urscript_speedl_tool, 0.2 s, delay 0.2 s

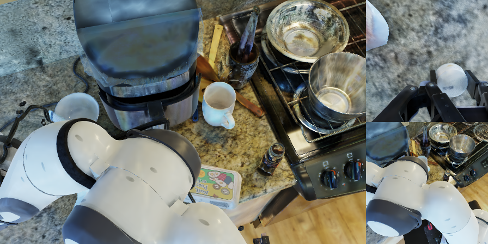R -433 1035 271, 0 100 -2, -58 -2 -82, 40. Camera 1070, 0 91 42, 100 0 0

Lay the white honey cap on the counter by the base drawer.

speedl(in_tool([0.000, -0.003, 0.017, 0.00, 0.01, 0.00]), a=5)
rq_move(180)
